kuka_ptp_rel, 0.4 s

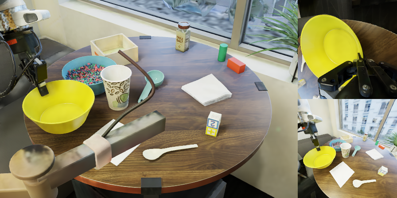R joints 17 -11 9 -130 -20 108 33, 424 121 101, -1 -40 -92, -1 92 -40, 3. Camera 145 -543 583, 57 55 -61, 70 -72 0

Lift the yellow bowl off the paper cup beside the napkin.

PTP_REL {A1 -0.06, A2 0.62, A3 0.05, A4 -1.10, A5 -0.31, A6 1.59, A7 0.72}
GRIP(0.5)
